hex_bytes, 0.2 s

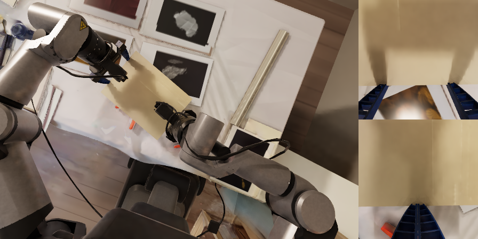R -12 704 -14, -24 95 17, 65 3 76, 0. L -234 706 180, 17 97 -16, -64 -1 -76, 102. Camera 762, 0 100 -1, 100 0 0

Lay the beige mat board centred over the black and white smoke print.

7F09C87F37B27FD6C8FFF81A78081184980A6E4000
